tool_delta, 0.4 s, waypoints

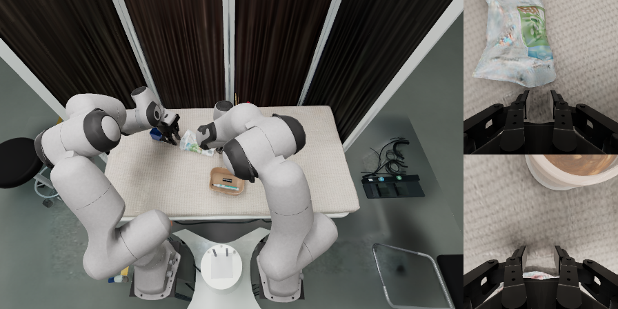R -42 1106 651, -6 100 0, -25 -2 -97, 36. L -275 1092 687, 30 94 -13, -40 0 -92, 27. Camera 1130, 1 87 48, 100 -1 0

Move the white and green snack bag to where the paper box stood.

R495492503502499500499 L493493509500500498501
